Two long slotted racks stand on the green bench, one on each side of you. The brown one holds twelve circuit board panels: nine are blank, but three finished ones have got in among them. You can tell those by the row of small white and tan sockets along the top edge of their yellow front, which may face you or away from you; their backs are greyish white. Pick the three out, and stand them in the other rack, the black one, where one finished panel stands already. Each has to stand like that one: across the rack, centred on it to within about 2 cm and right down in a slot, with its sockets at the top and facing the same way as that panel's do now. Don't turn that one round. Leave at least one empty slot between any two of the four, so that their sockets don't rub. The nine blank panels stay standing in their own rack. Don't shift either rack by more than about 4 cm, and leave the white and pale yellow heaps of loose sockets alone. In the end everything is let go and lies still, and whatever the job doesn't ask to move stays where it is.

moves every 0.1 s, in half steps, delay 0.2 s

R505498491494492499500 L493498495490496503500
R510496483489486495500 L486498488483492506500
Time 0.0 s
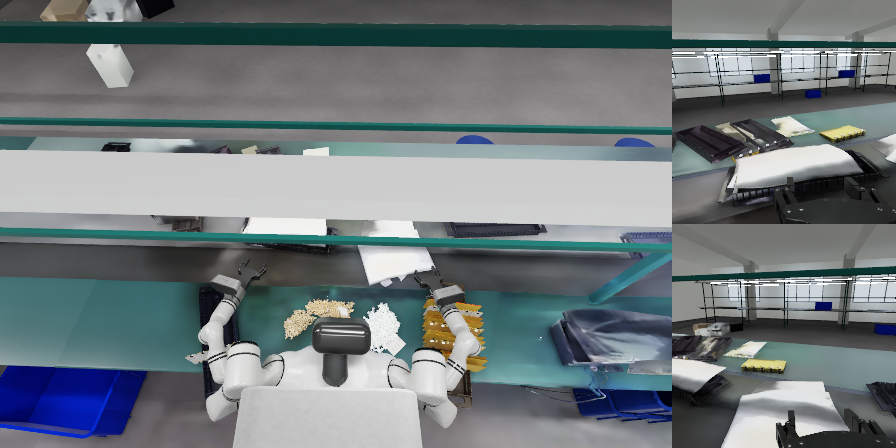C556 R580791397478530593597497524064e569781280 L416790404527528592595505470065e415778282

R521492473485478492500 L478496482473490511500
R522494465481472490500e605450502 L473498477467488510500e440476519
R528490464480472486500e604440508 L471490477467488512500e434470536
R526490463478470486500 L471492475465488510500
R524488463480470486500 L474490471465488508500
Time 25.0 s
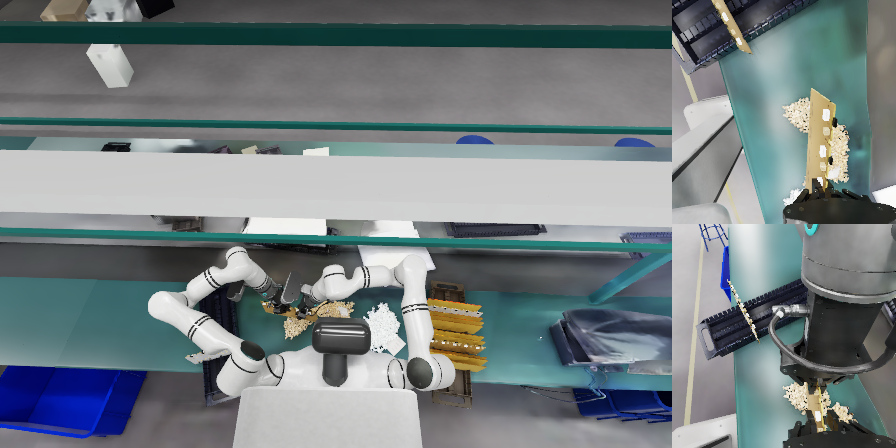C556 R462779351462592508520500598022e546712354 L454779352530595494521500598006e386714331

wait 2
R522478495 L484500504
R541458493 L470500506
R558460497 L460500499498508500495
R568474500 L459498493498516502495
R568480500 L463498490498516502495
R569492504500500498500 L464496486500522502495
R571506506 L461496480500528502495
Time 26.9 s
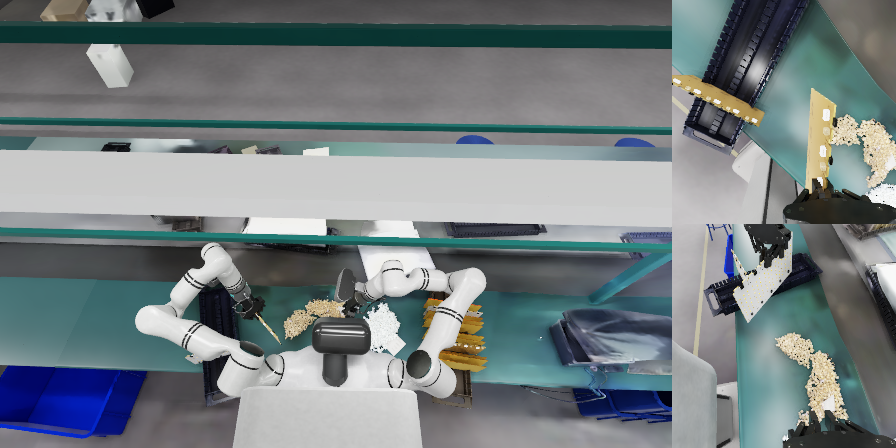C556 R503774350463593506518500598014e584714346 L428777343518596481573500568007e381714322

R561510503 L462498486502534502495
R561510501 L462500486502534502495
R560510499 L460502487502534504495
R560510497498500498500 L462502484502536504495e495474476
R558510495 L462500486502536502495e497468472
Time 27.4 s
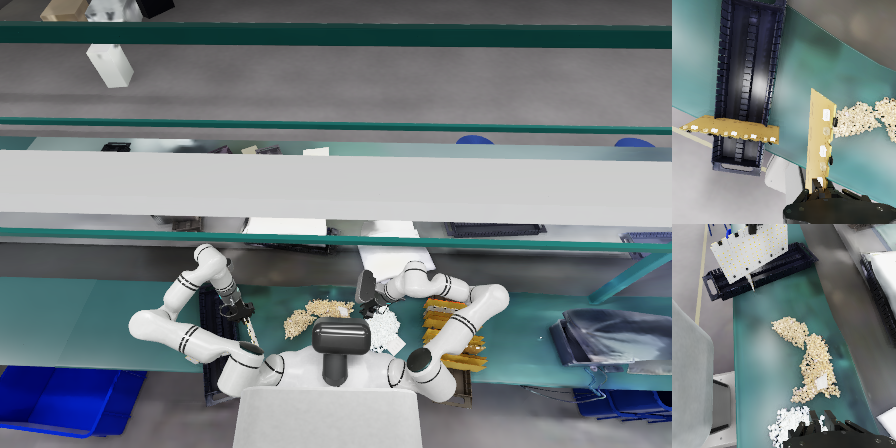C556 R518776351464593507517500598014e597717336 L418776339510597478592499540007e379711318

R558512495 L460498487502534502495
R560512495 L462500488500534502495
R560512493 L464502488500534502495
R558512493 L465502492500536500495e499476478
R558512493e524520451 L465502494500536500495e501470478
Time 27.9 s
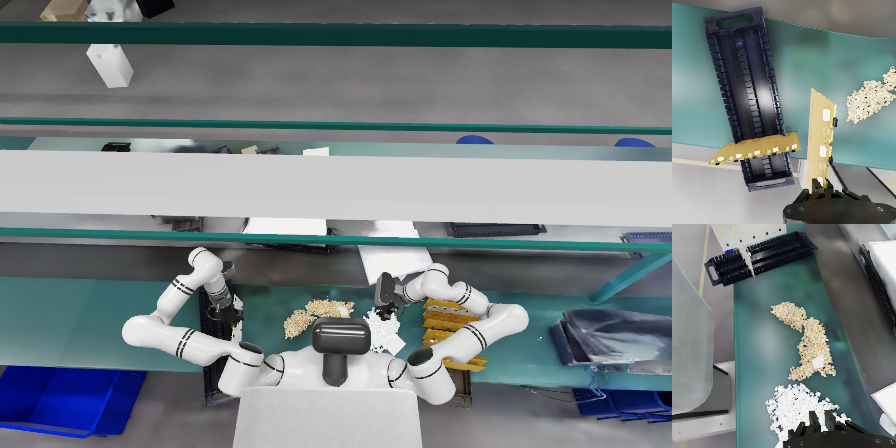C556 R533779350464593506516500599014e607720324 L408776336502598478600500507006e378707313

R559512491 L466498498500532502495
R559514487 L468500500498534502495
R561514487 L468500502496536500495
R561514487498502500500 L472500505498536500495e504484496
R561514485 L472502505498536500495e505476493
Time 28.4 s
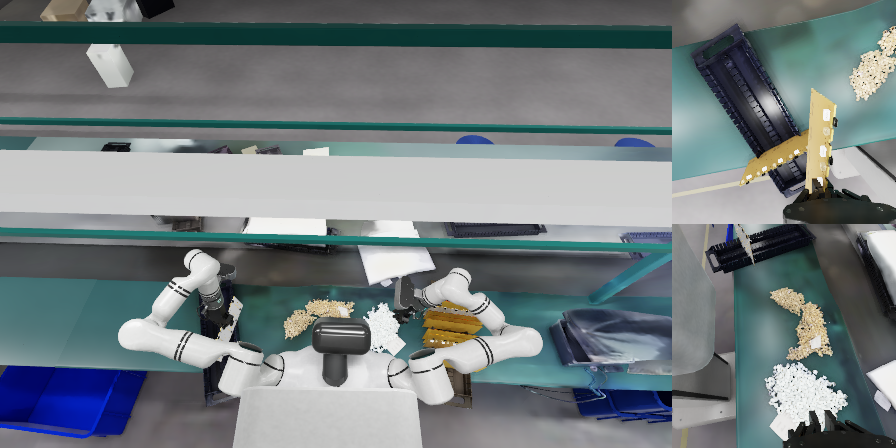C556 R547781348464593506516500599014e613724311 L399776336494597478596500472006e378704309

R562514483 L468500506498534502495
R564516480 L468500506498534502495
R566516480498500500500 L470500504498534502495
R568518478 L470502504498534502495
R568518478 L468504504496536502495e503484488
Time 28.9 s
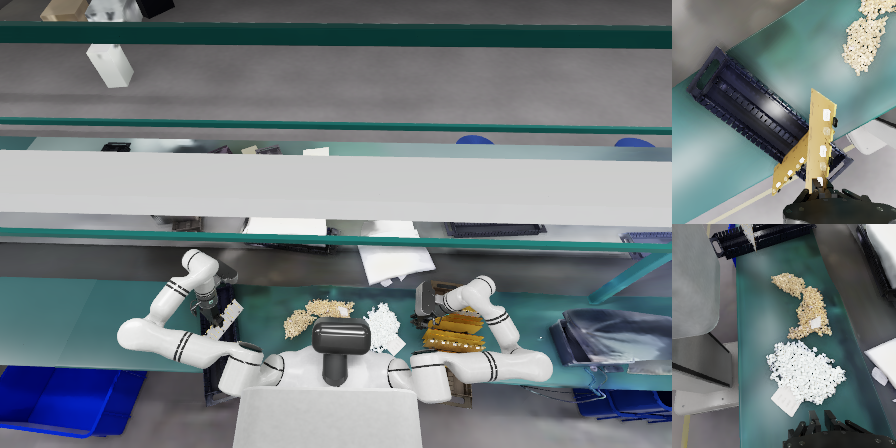C556 R563785344464593506515500599014e616727297 L392776337486597480581500442006e378702308

R543512485 L480504500498520502495e505480491
R543512485 L480504502500516504495
R558514483 L474508503498526502495
R552514482498502502500 L476508503498522502495
R550512482 L478512501498520502495
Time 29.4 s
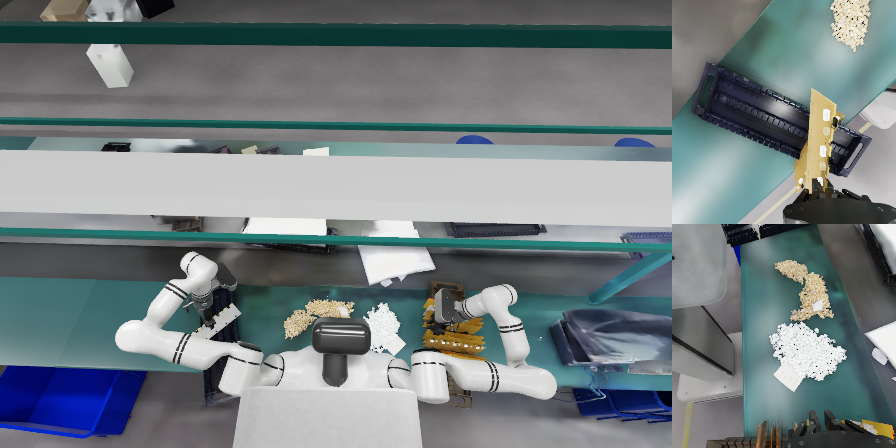C556 R577788341464593505514500599014e616729288 L385777338479596483564500423006e378700306

R560514481 L476514503498524502495
R564516478 L476514503498524502495
R562516479 L478514503500522500495
R566516478500502502500 L478514501500522500495
R568516478 L476514499498522502495
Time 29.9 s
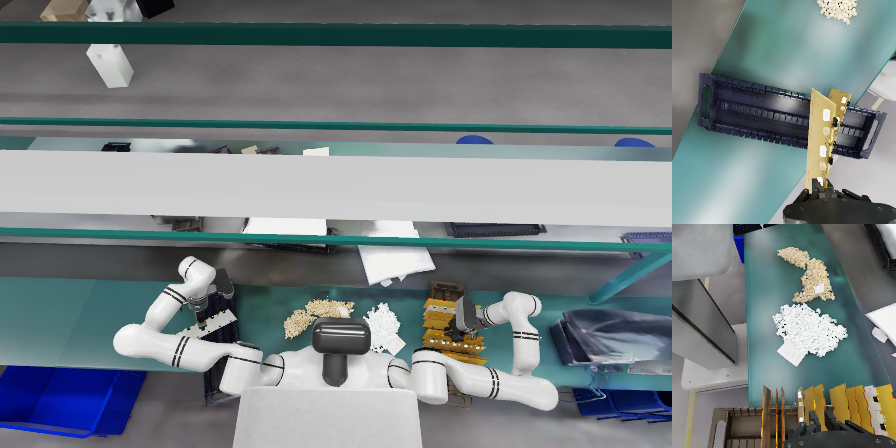C556 R592792336463593505514500599014e615729282 L379780339474596487545500411006e378701303

R543512485 L484508500498514502495
R539518485498502502500 L490506501500508502495
R545524485 L492508503500510500495
R543524485 L492508501500510500495
R531518490 L494506501500508500495
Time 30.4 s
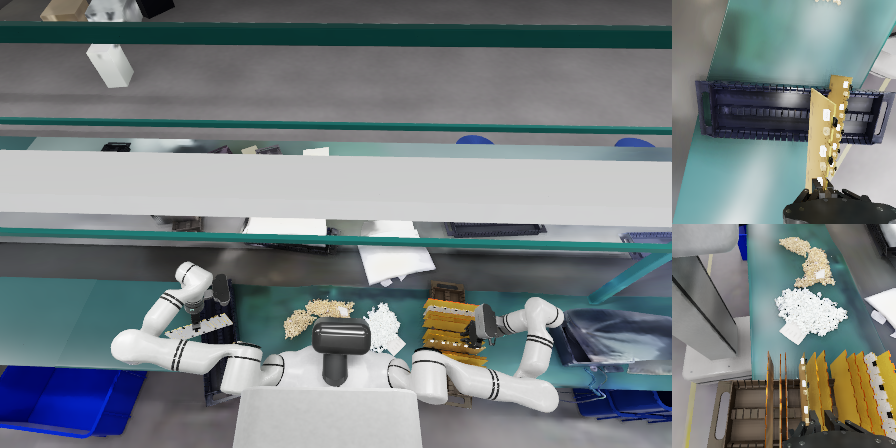C556 R606796332462592506514500599014e615730281 L374782340471595490532500405006e377701300

R521512493 L496504500
R510516497
R504520498
R502520498e500500502
R502518500e500498502
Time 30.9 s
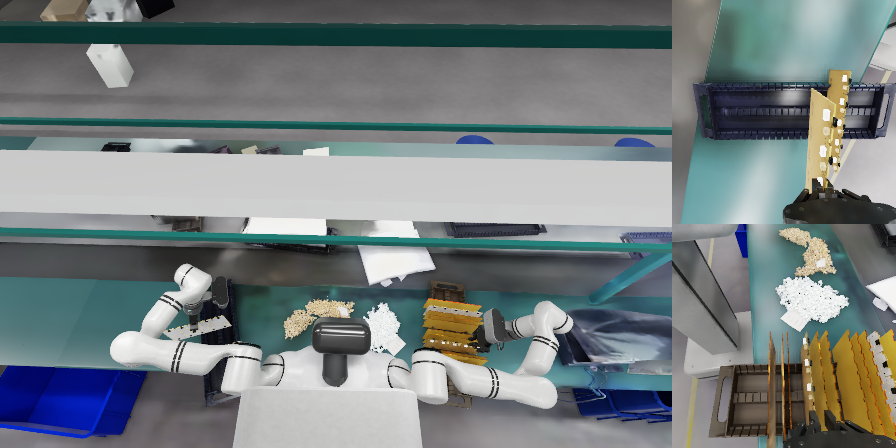C556 R613800330462592505514500599014e615730283 L373782340470595491528500404006e377701299

R504514498
R502514498
R502516498
R500512498
R498506500
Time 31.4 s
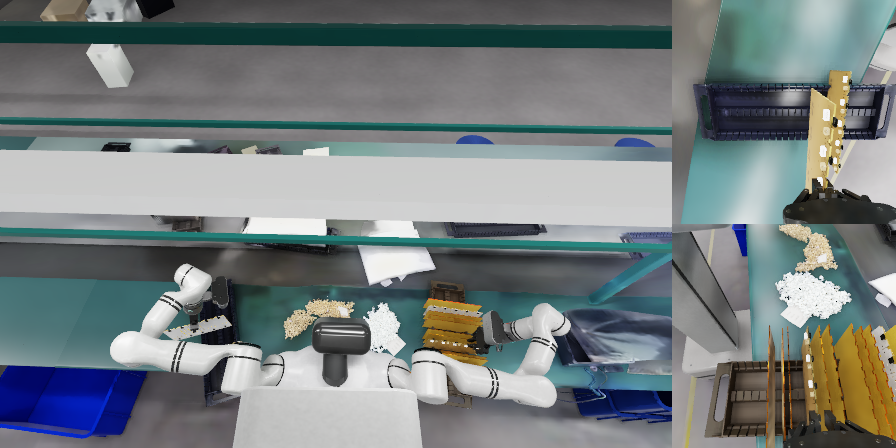C556 R614804330462592505514500599014e615731283 L373782340470595491527500404006e377701299

hold
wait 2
R500506498 L500528498
R500510498 L500554496502500498495
R500510498 L504566496
R500510500 L502560496
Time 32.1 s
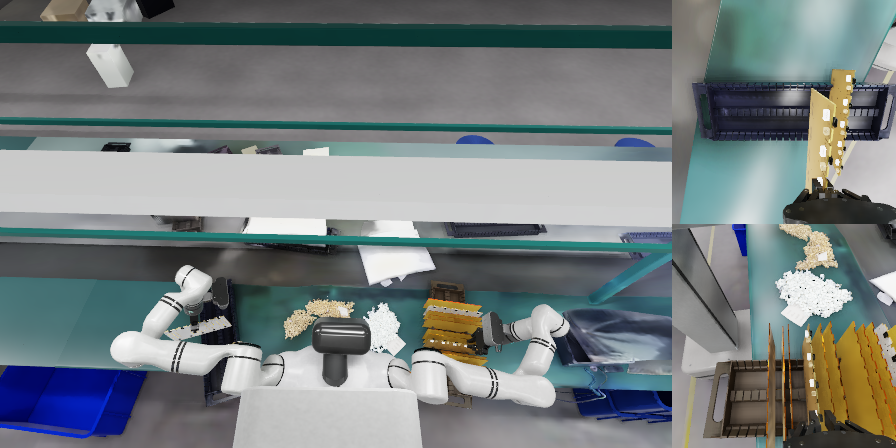C556 R614806330462592505514500599014e615732283 L372786340470595492528501404006e376703299

R500508500 L504552500
R500506500 L504540502
L504524502
R500504500 L504520502
R500504500 L502520502
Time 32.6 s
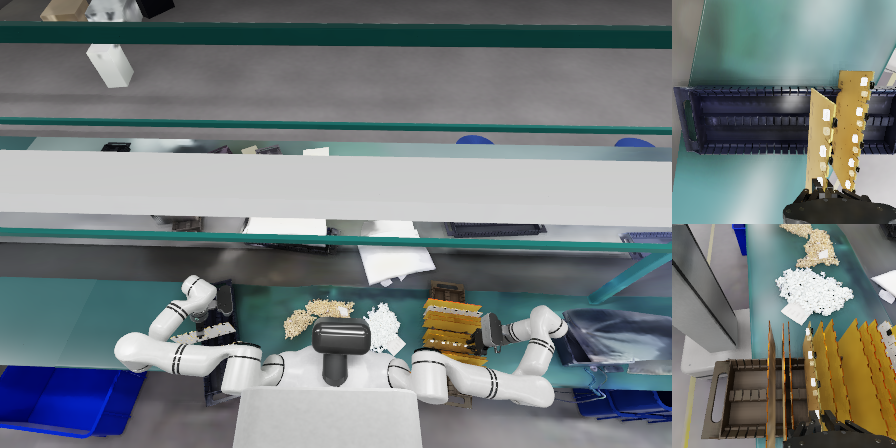C556 R614808330462592505515500599014e614733283 L372799339471595492528500404006e375712299

L502520500
R500504500 L502516500
L502514500
L502514500
R500502500 L502512500
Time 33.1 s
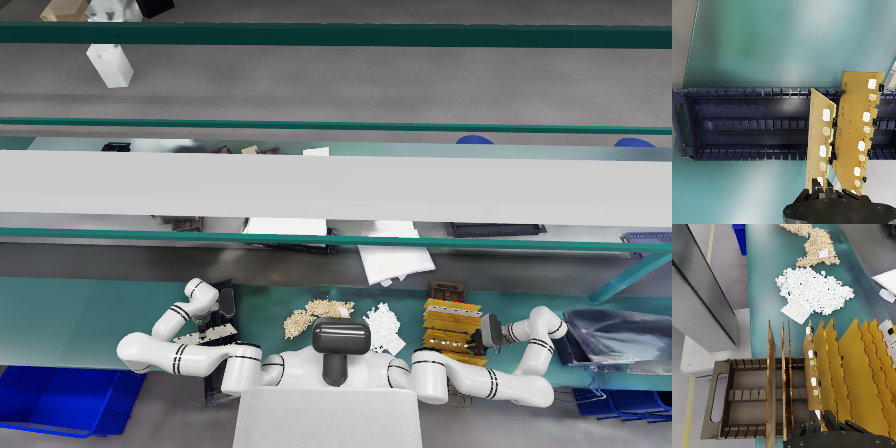C556 R614808329462592505515500599014e614733283 L373803339471595492528500404006e374715299

R500504500 L502506502
R500506500
R500504500
hold
hold
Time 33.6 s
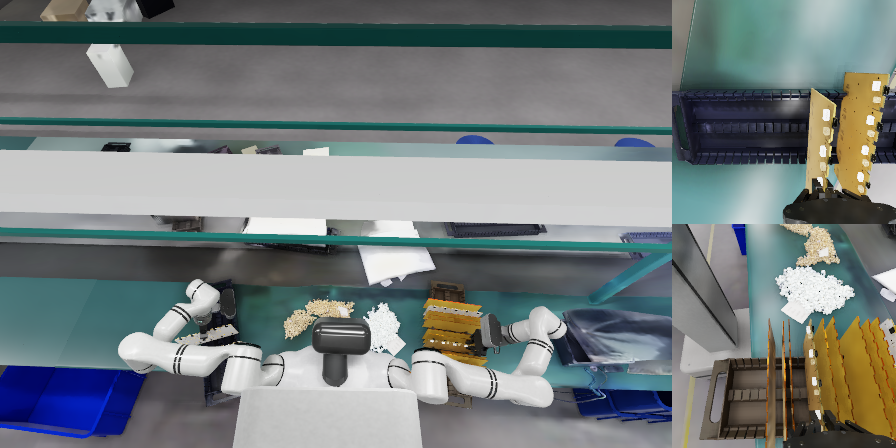C556 R614809329462592505515500599014e614734283 L373805339471595492527501404006e374717299

hold
R500508500 L500504498
R500516500 L498510498
R500518500 L500510498
R498516500 L502508500
R498508500500498502487 L506506501
R500506498498498502487 L511506505
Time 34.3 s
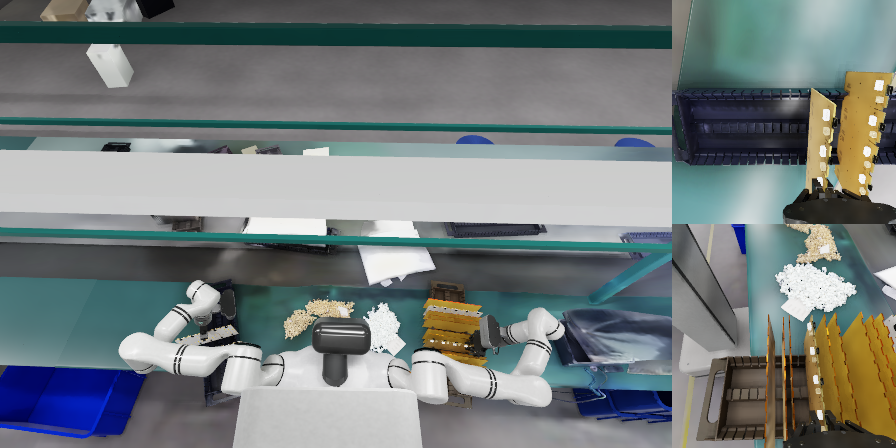C556 R614812330462592506515500599013e614735283 L373807339471595492528500404006e374717300

R500504496498500500495 L513504509
R500504498500500498495 L517504510
R500504498500500500495 L522506512
R500504498 L526506513504500496495
R500490498 L532506512503500494495
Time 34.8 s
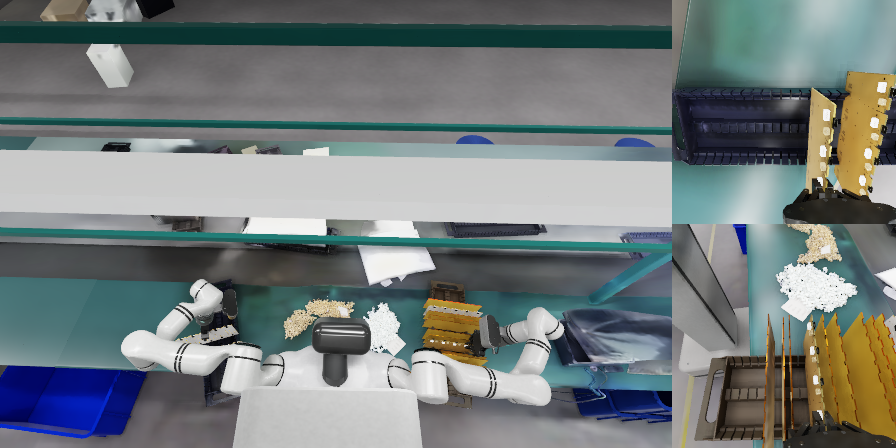C556 R614812330461592505514500599006e614735284 L373807339469595491528500404006e374719301

R500476498 L527504509
R500460498 L521502506
R502454498 L520502502
R502440498 L518502500500504500495
R502430498 L516502500
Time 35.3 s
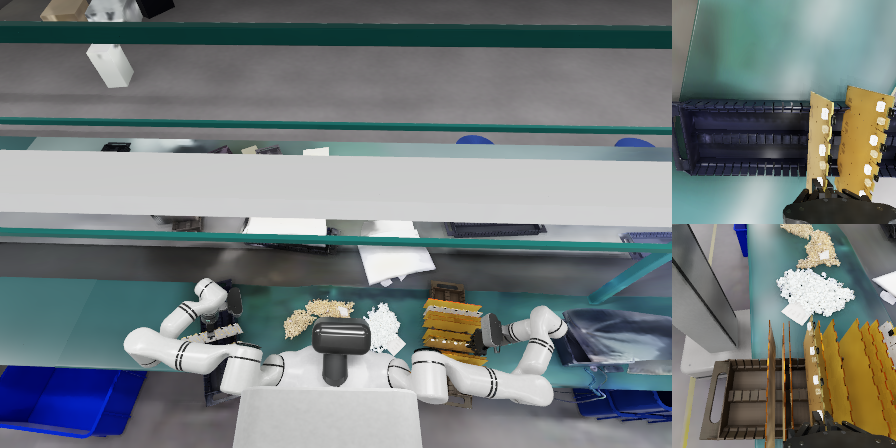C556 R613807330461592505514500599006e615733283 L378808341471595492529501404006e375720304

R502436500 L512502499500504498495
R502440498 L506502499
R502444498 L502504500
R502450500 L500504500498498500495
R502460500 L500504500
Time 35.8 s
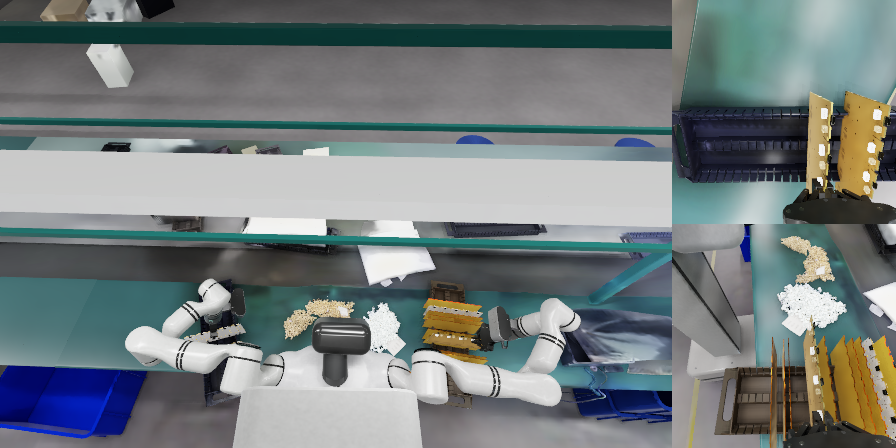C556 R613792330461592505514500599006e616725283 L380808342471596493527501404006e375721305

R500468500e500464498
R500472500e500464498 L498502498
R504476500 L498502498
R502482500 L498504498
R500484498
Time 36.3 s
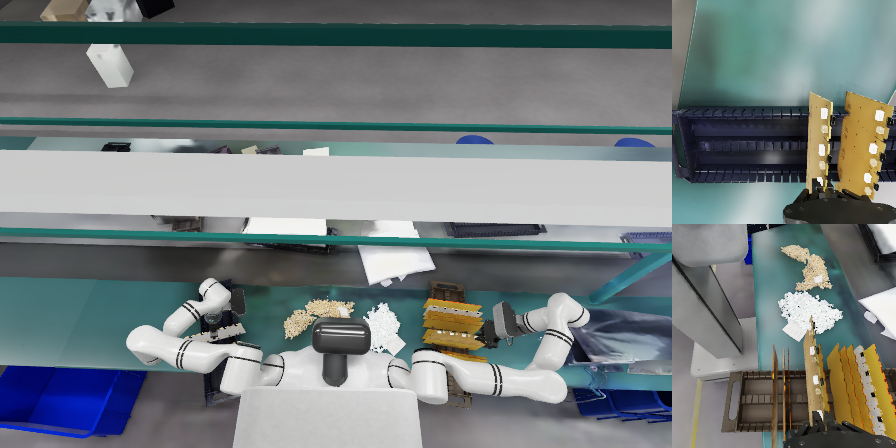C556 R613784330461592505514500599006e616718283 L380809342471595492527500404006e375722305

R500482500 L500504500
R500482500e498472500
R500484502e498472498
R502490500
hold
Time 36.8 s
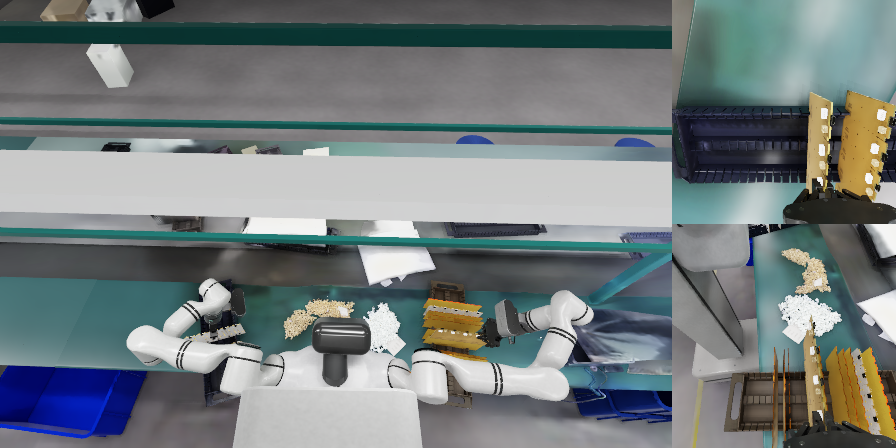C556 R613780330461592505513500599006e616714284 L380809341471595492528500404006e375722305

hold
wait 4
R472500505 L498504500
R445500513 L498506498502500498495
R431500514 L498506498
R431502514500500500495 L496504498
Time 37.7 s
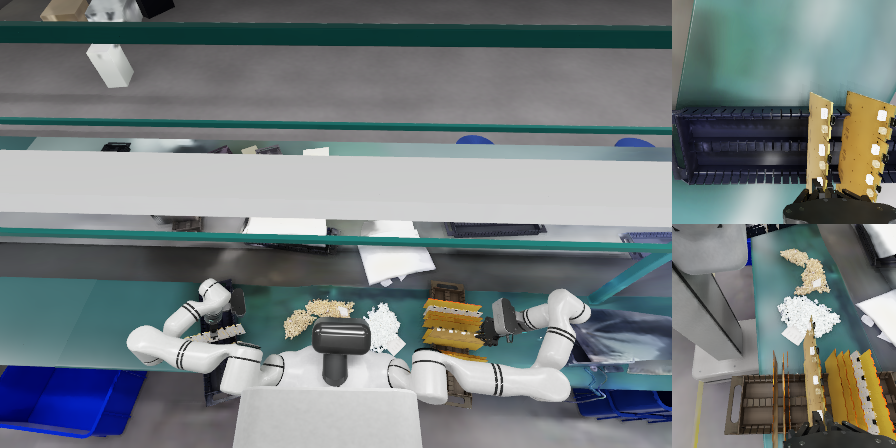C556 R610779331462592505514500599006e615712282 L380810341472596492527500404006e375722305

R429502514 L496502500500500498495
R455500509
R455500509 L498502500
R441500513 L498504500502500498495
R433500516500500500495 L498504500
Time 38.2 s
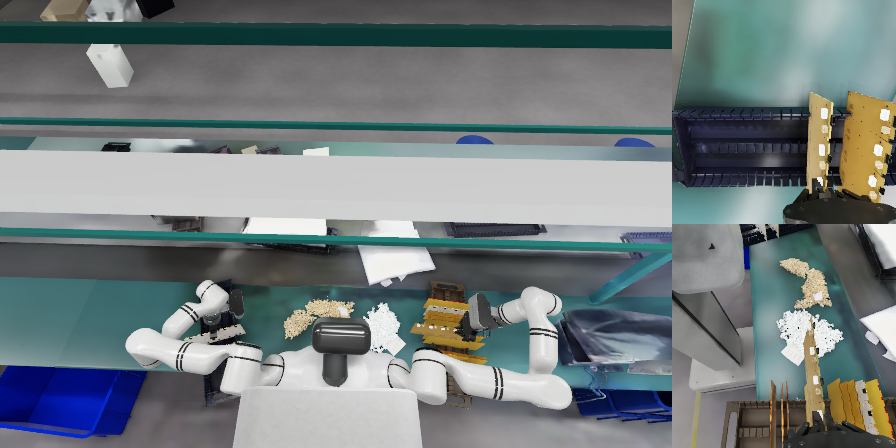C556 R594779334462592505515501599006e615712280 L379811341473596493527500404006e375722303

R434500518 L498504498502498498495
R432500518 L498504500
R447498512 L500504500502500496495
R447498512 L500502500502500498517
R437500515502500500495 L500502500500500498517
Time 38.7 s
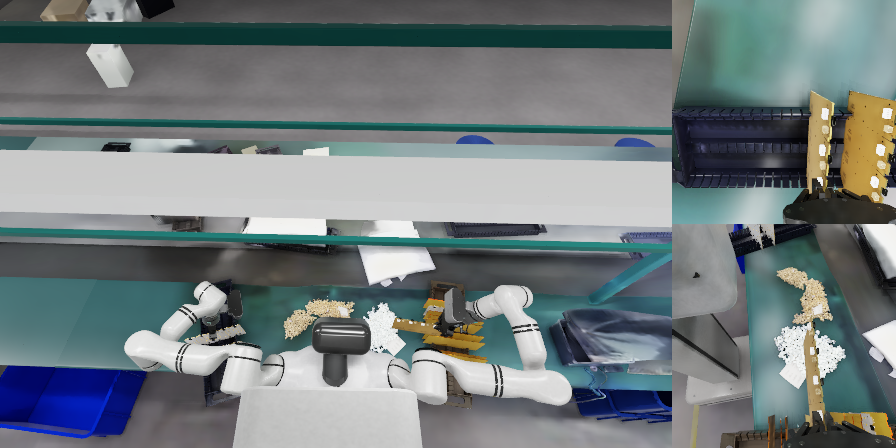C556 R578779338462592505516501599006e615711282 L379812341475597493528501404006e374722302

R457498511 L500500500500500500513
R461498511
R447500514
R437498515 L500472500
R441498515502498500495 L502444500
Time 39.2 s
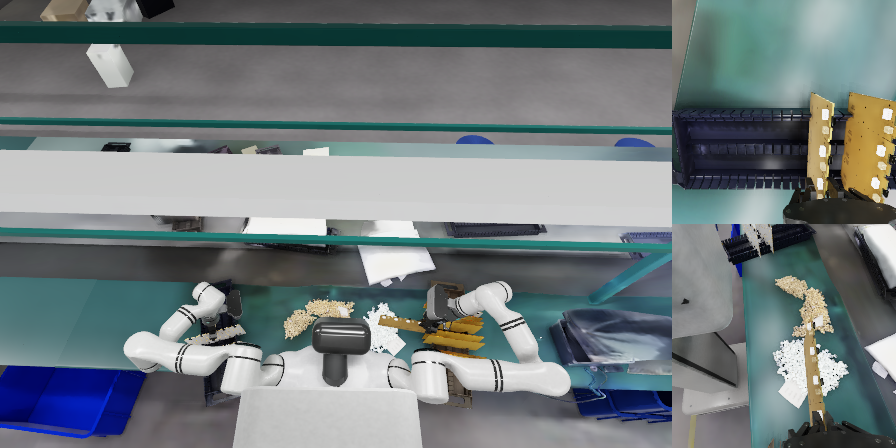C556 R565779340462592506517501599006e615709287 L379812341476597494528501404021e374721301

R451498514e500502538 L502428498500490502500
R459498513e500506534 L505426495498482502500
R463498508 L508432497498482502500
R457498509 L512432497500474502500
R453500512 L517430494500468502500
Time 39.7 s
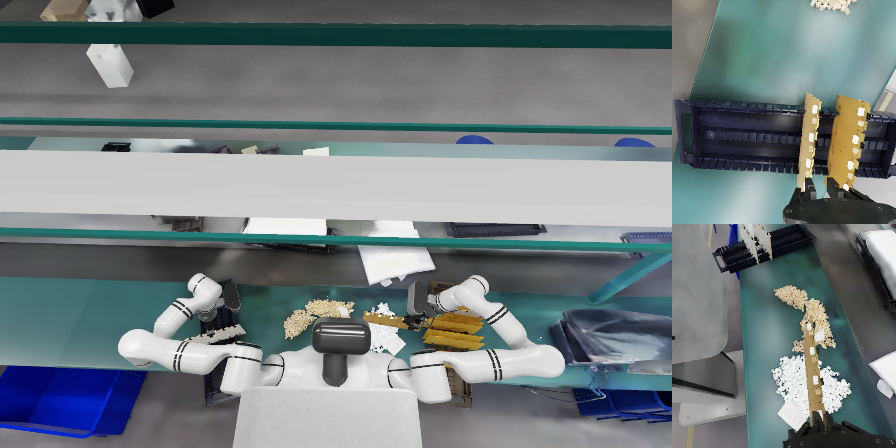C556 R552779343462592506517501599006e615708296 L381799340477597491536500407021e375713302

R467498510 L510454499500480500500
R469498508502498502495 L512456499500480500507
R459500507 L517442492500468502507
R451498508 L522440497500464502505
R451496510 L524452495500464500500
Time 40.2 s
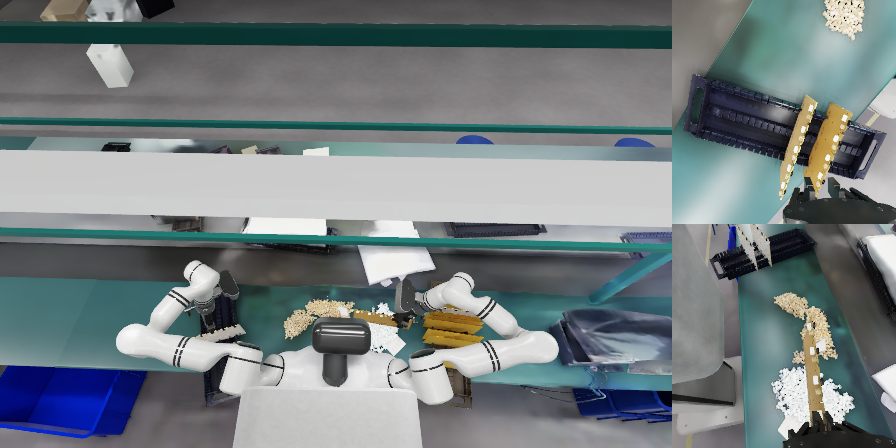C556 R543779344462592506518501598006e614708305 L385785339479597485558500418025e376706305

R451498510502498500495 L526472495502466500500
R451498508 L528484495502466500500
R451498508 L528492495502464498500
R453498508 L528496495502464498500e506480501
R452498506 L530498494502464500500e508478499
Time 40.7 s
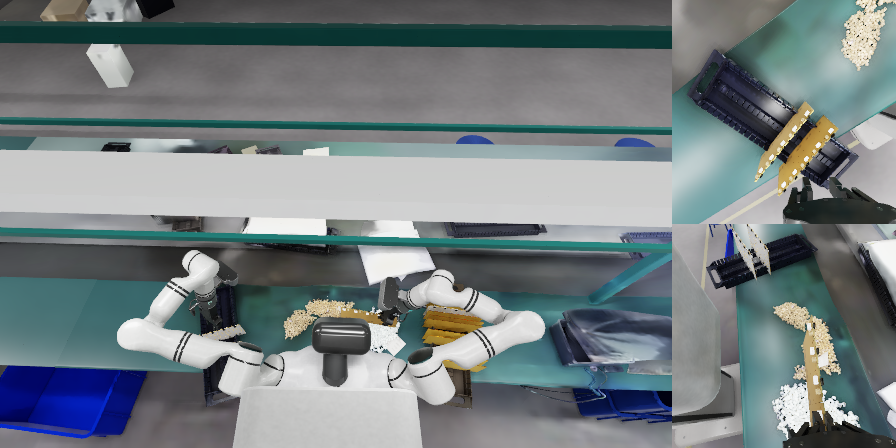C556 R531779346462592506519501598006e609708317 L392777337486597480582500442028e378701308

R452498506 L530496498502464500500
R450498504502498502495 L530498496502466500500
R450498506 L530498496504464500500
R452500504 L530498496502464500500
R450498504 L530498498502464500500
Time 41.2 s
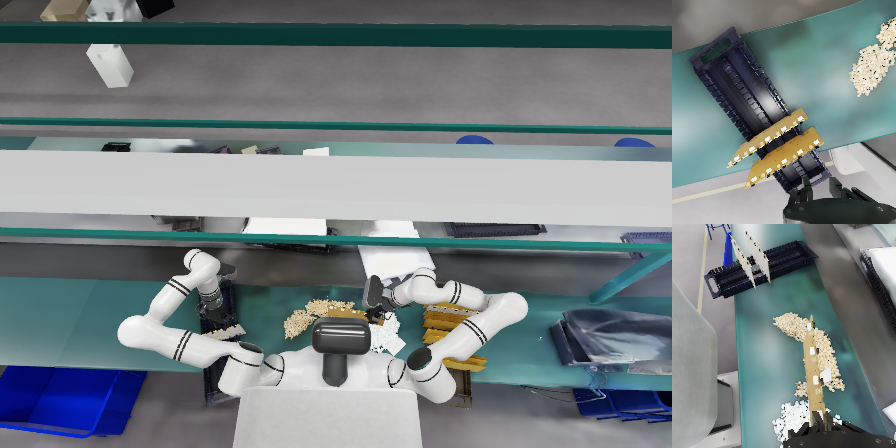C556 R520779348462592507519501598006e602708329 L400776336494597478596500474028e379698308

R450498504 L532500502502466500500
R448498504 L533500504500466500500
R448500502500500500495e449508544 L533498508498466498500
R446498502 L538498512498464498500
R446500500 L540500513500464498500
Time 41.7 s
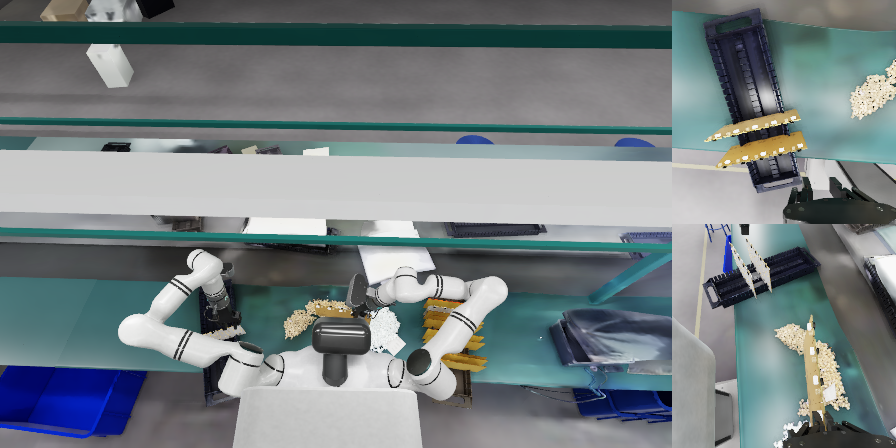C556 R508779349461592507519501598006e592708339 L408776336501597478600501508028e380697309

R446500502 L540500513500466498500
R442500501 L538500514498466498500
R440500501 L540498513498466498500
R436500502 L540498513498464498500
R432500502 L540498515498464498500
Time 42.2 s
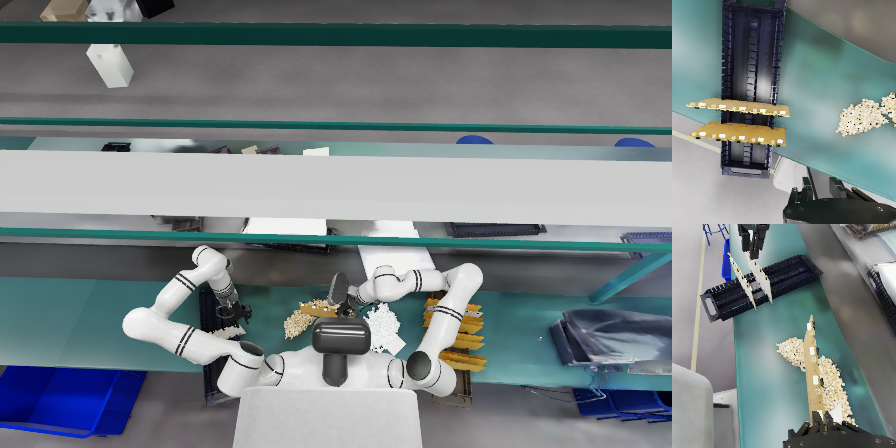C556 R494779350461592507520501598006e578709348 L417776339509597478591501541028e381698313

R428500501502500500495 L542498517500466496500
R426500501 L544496517500466496500
R451500498e449510510 L525496509498480498500
R451502498e449512508 L527496509500484498500
R438504501 L536494514498474498500
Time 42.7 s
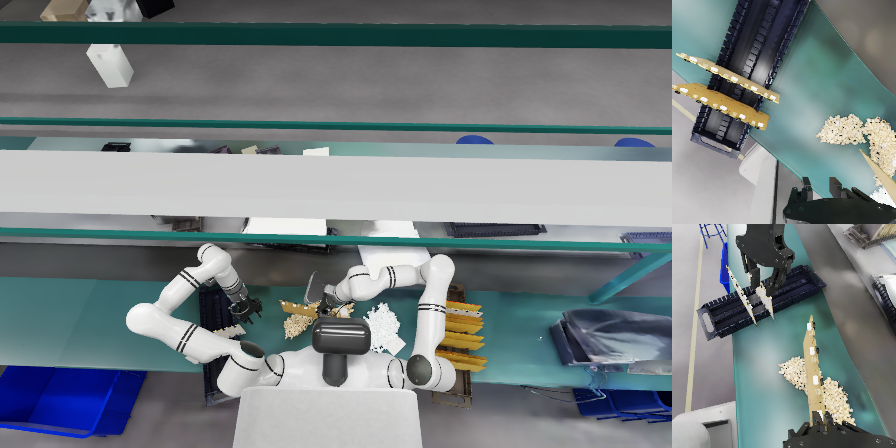C556 R478779351461592508520500598006e561708353 L427776342518597480574500567028e382698316

R442502501 L534494512500480498500
R449502498 L538492518500476498500
R450502500 L545490519498468498500
R466500498 L553488522500466496500
R488502497 L549488522500468496500
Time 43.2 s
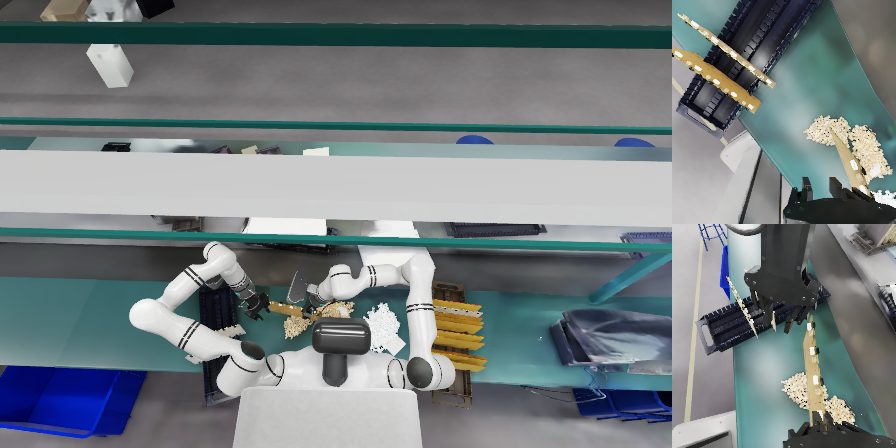C556 R465779351462592508521500598006e549709354 L435774346522596484556501583028e383697319

L532492512500482498500
L525494509500486498500
L525494509500484498500
L525494509500484498500
L521496508500488498500
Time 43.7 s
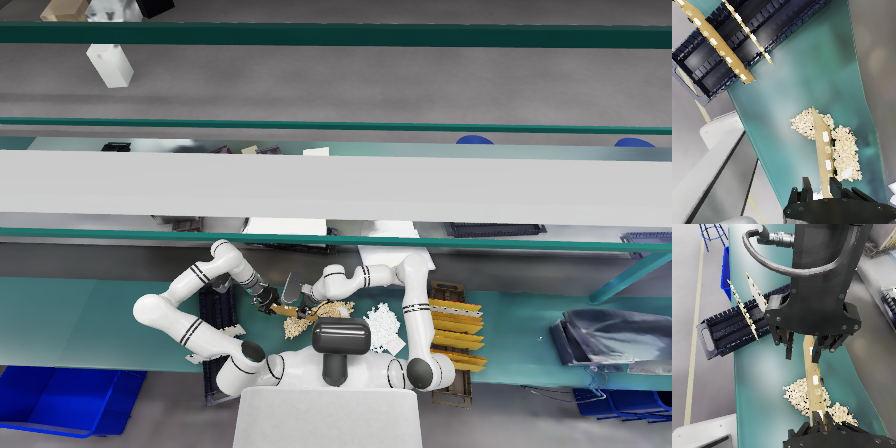C556 R462779351461592508520500598006e546709353 L445772350528595489536500593028e385696322

L517498506500492500500
L515498504500492500500
L515498504500492498500
L513498505500492498500
L515496504500490500500
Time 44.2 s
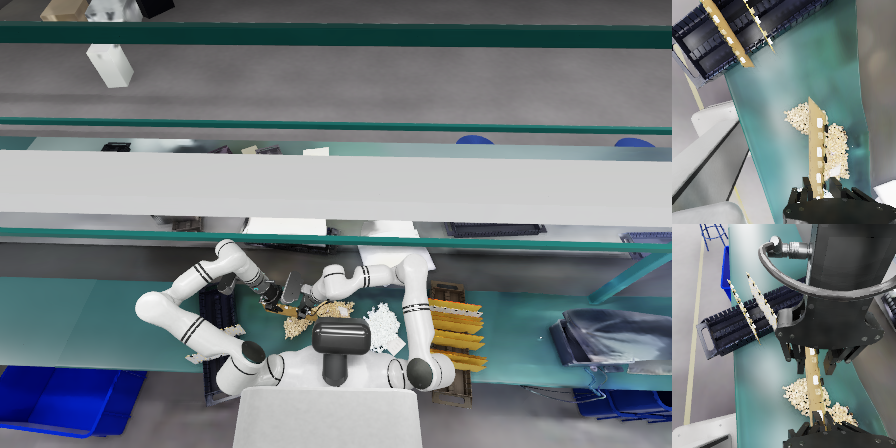C556 R462779351462592508520500598006e546709353 L449771352530595492525500597028e386696324

L510498503
L504500502
hold
hold
hold
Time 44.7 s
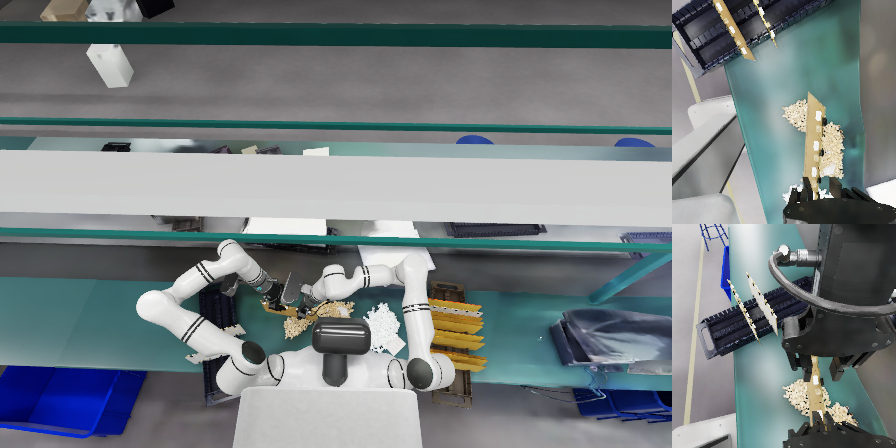C556 R462779351462592508520500598006e545709353 L451771353530595493520500598028e387696324

L506518497
L514534496
L514540496
L514536496
L508522497500500500472
L502506500500502498472
L498500500500500500484
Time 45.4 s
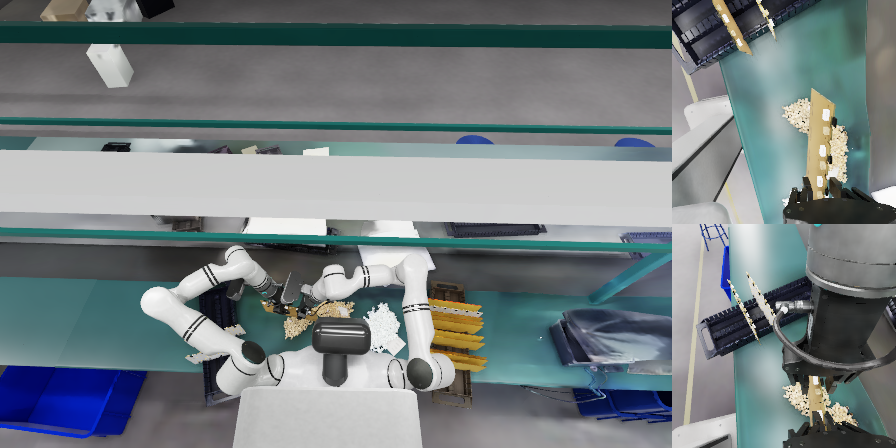C556 R462779351462592508520500598006e545709353 L454779352530595494520500598022e387698327

L500500500500500500495
L500500500500500500495
L500500500500500500495
hold
hold
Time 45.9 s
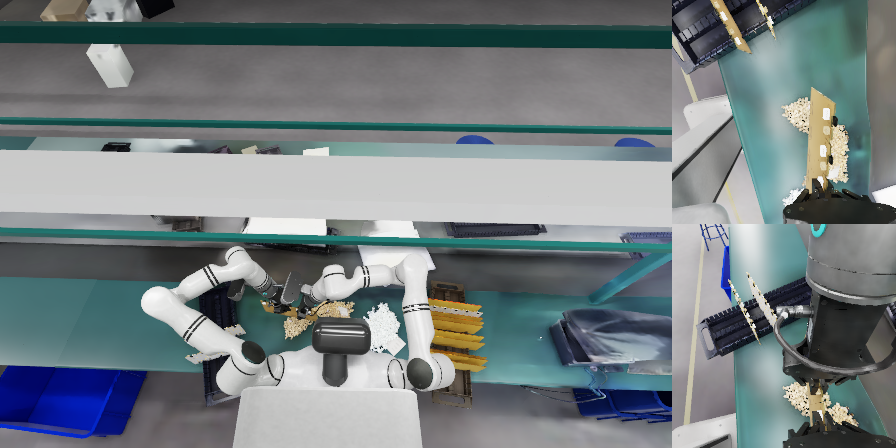C556 R462779351462592508520500598006e545709353 L454779352530595494521500598006e387699327

R500500500500502500517
R500500500500502500517
R502500500500500500513
R502500498
hold
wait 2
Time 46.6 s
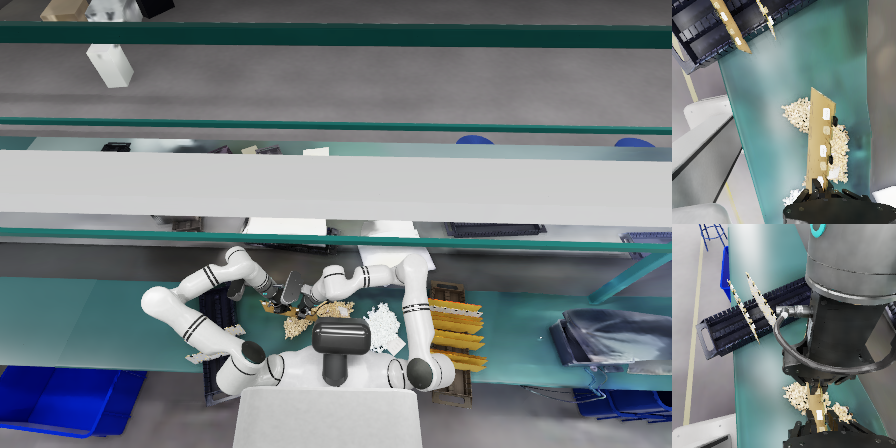C556 R462779351462592508520500598022e546709353 L454779352530595494521500598006e387699327

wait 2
R520478496 L484500502
R539458493 L470500506
R554458498 L456498501500508502495
R564472500 L455496493500516502495
R560480499 L461496491498514502495
R561492503500500498500 L460496487500522502495
R567502504 L457494481500532502495
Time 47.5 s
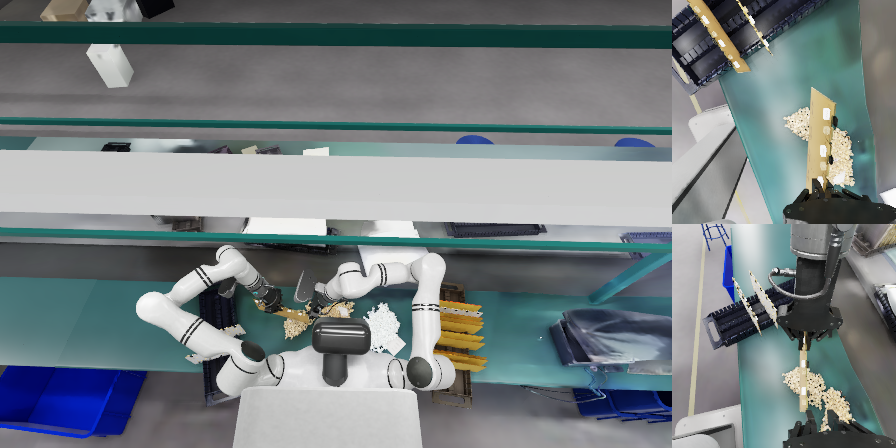C556 R474772349462592507520500598022e556705353 L446779352529595491530500596006e385699323

R543504505 L470496485498518502495
R541504505 L472496485500518502495
R553504502 L461494480502530504495
R563508505500500500492e561522485 L453494475500534504495
R561508505500500498492e556524483 L453494477500536504495
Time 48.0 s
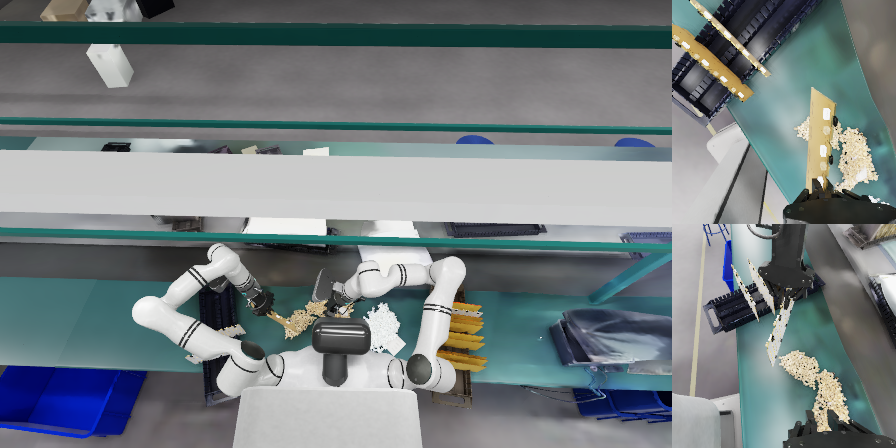C556 R488772350463592507519500598022e569706351 L438778348525596485552500586006e383699320

R559508503500500498494 L453494477502534504495
R557506503 L453494479502534504495
R555508506 L453496479500534504495
R555508506 L458498483502534502495
R553506504498500498500 L458498487502534502495
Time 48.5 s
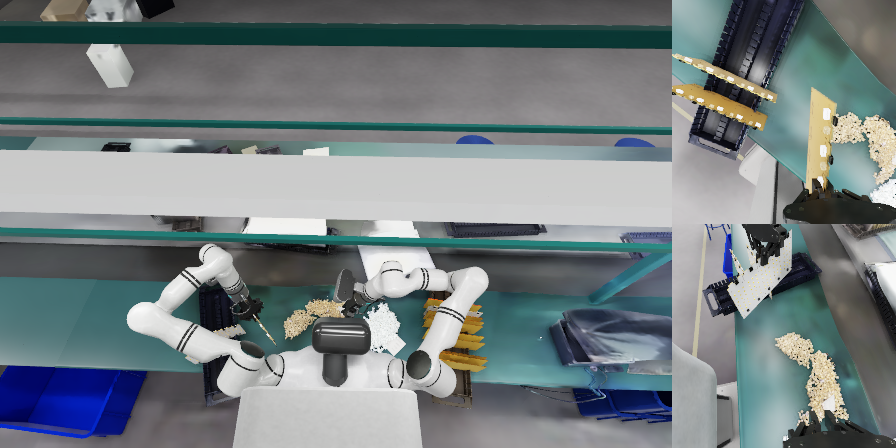C556 R503774350463593507518500598014e584710346 L426777342517597480578500563006e382698316

R553506502 L458500485500534504495
R551506504 L460500487502534504495
R553508504 L460498487502536502495
R553508504 L458498487502534502495e494504485
R553508504500500498500 L460500487502534502495
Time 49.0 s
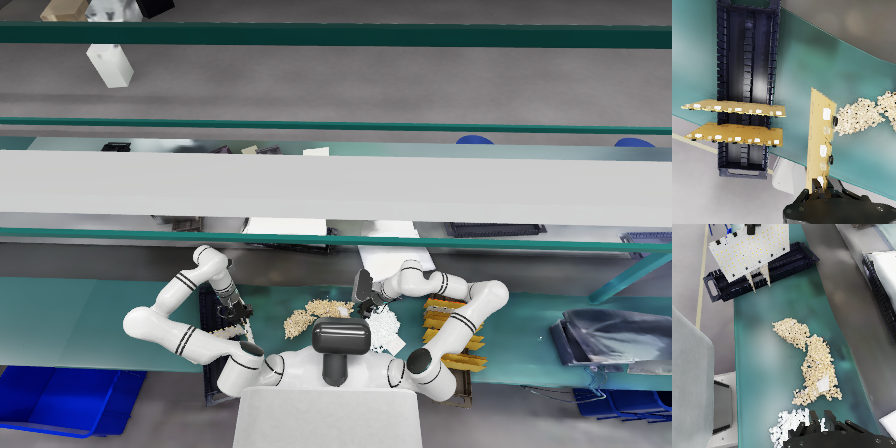C556 R516776351464593506517501598014e596713337 L416776339508597478594499533006e381697313

R553508504 L462502486500536502495
R551508504 L462500488500536502495
R555510506 L461498493500534502495
R555510506500502498500 L461500493500534502495
R557510505e524516463 L466500498500534502495
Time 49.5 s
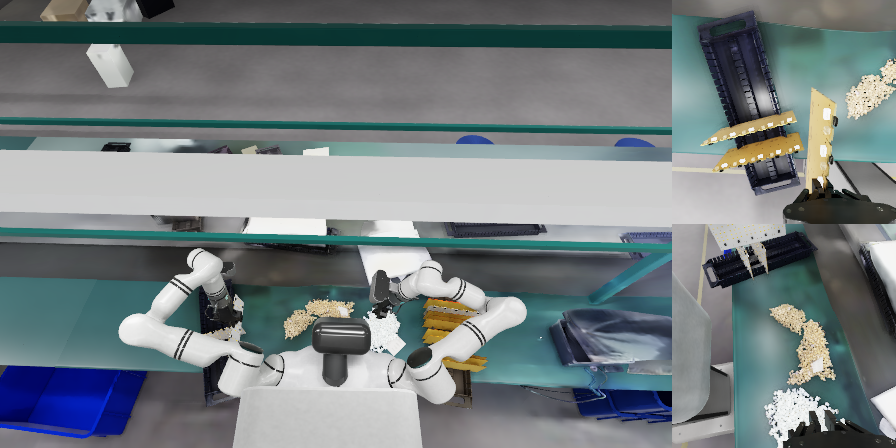C556 R529778352465593506516500599014e605715327 L407776336500598478600499499006e380698309

R557510505e522518461 L466498498498536502495
R561512505498502498500 L468498502496536502495
R565512506 L468500504496534502495
R567512508500502498500 L470500506498536500495
R571514508500502496500 L470500506498536500495
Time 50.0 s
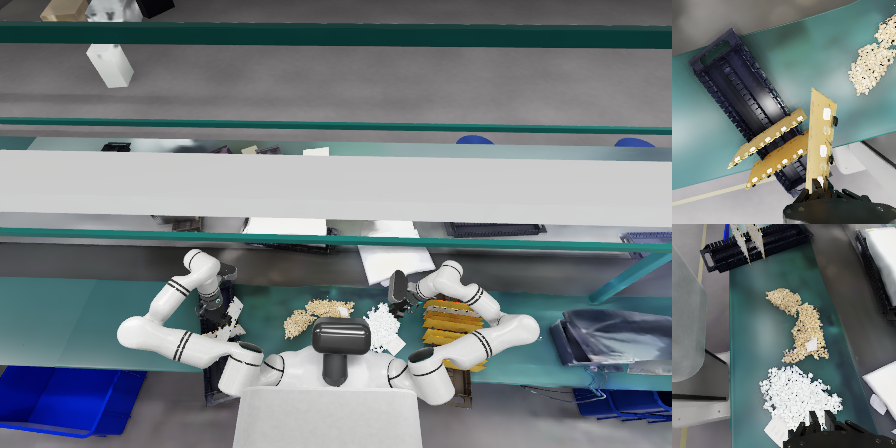C556 R544781353466594505516500599014e611718317 L398776336492597478594500466006e379699308

R574516509 L470500504498532502495
R572516510498502498500 L472500503498530502495
R551512506 L480500500498522502495
R551510508500502498500 L480502504498518502495e504488498
R564512511 L477502511498524502495e504490500
